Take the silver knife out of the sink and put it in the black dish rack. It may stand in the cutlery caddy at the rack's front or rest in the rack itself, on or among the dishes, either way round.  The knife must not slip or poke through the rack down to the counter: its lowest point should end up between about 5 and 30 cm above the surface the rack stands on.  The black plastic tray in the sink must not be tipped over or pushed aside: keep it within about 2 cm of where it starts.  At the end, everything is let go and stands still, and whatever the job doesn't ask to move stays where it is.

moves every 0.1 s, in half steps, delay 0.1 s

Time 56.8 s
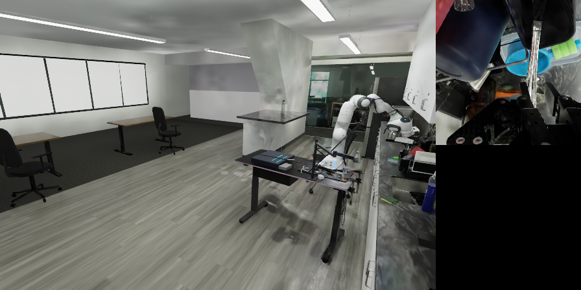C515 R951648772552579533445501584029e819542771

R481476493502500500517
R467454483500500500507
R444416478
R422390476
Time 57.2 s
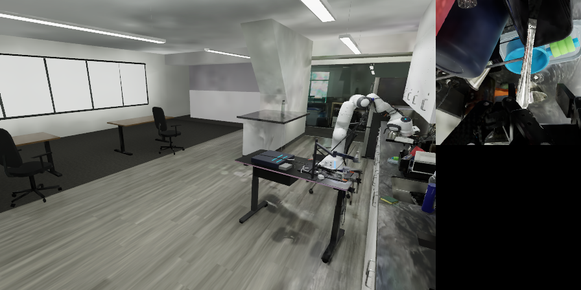C515 R950645771552578535445500583050e816541772

R411390481
R411400487
R428440493496502506500
R448474494496502506500
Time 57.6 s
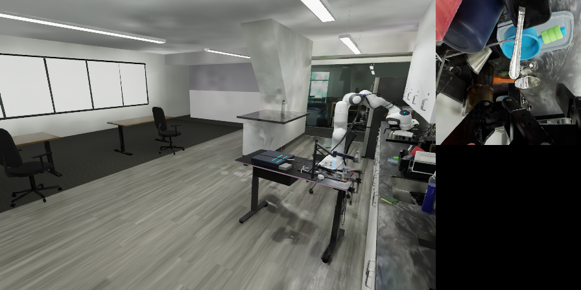C515 R941627769553577536444500583050e803537778

R466500493496502506500
R479512492498502506500
R485514491498502506500
R489510491498502506500
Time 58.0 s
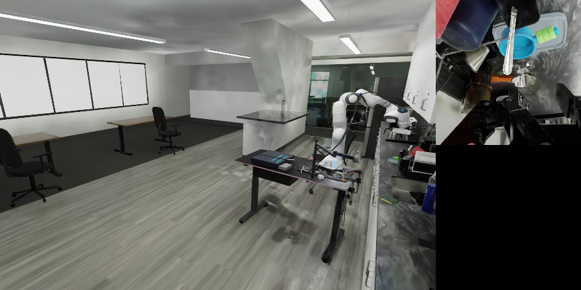C515 R938626769553577535444500583050e799536780

R490506493
R494502496
hold
hold
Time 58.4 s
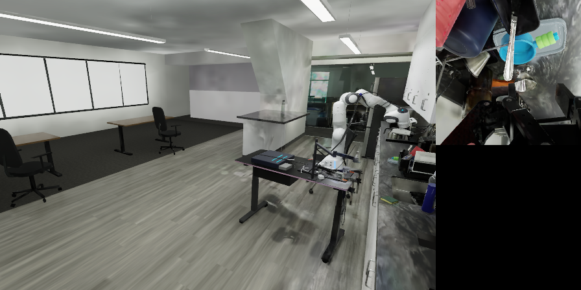C515 R937628768551579534445500584050e798536780

hold
hold
hold
hold
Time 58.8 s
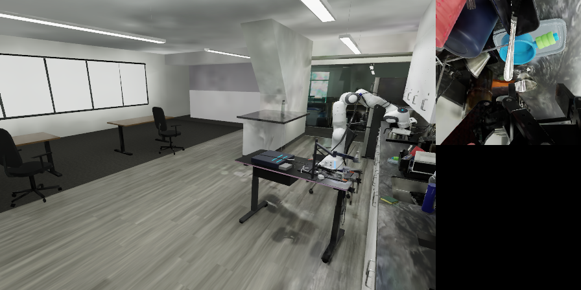C515 R937627768551579534445500584050e798536780

hold
hold
hold
hold
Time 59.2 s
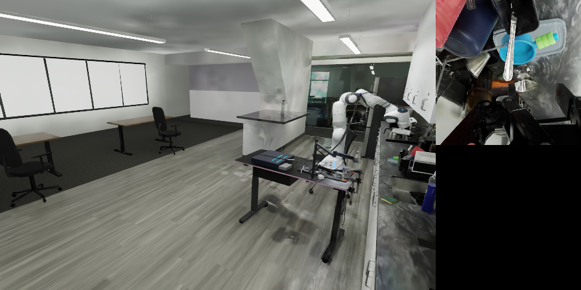C515 R937627768551579534445500584050e798536780

hold
hold
hold
hold
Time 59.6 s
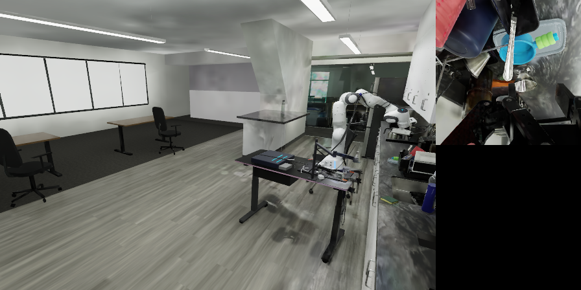C515 R937627768551579534445500584050e798536780

done
